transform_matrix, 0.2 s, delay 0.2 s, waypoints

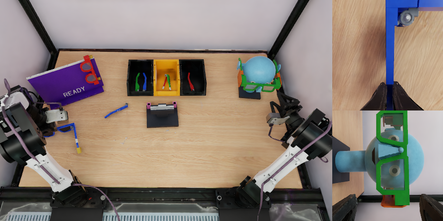R 374 -471 127, 90 43 0, 1 -1 100, 66. L 270 449 50, 6 -17 -98, -94 -33 0, 7. Camera -164 -6 964, 50 -1 -87, 0 -100 1
right matrix: -0.431 0.008 0.903 0.374 0.902 -0.009 0.431 -0.471 0.012 1.000 -0.003 0.127; gripper: 0.066
left matrix: 0.324 -0.944 0.062 0.270 -0.929 -0.330 -0.170 0.449 0.181 -0.003 -0.983 0.050; gripper: 0.007

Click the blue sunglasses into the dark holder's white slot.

right matrix: -0.429 -0.002 0.903 0.367 0.903 0.010 0.429 -0.470 -0.010 1.000 -0.002 0.131
left matrix: 0.324 -0.944 0.066 0.270 -0.929 -0.330 -0.167 0.449 0.179 -0.007 -0.984 0.050; gripper: 0.000
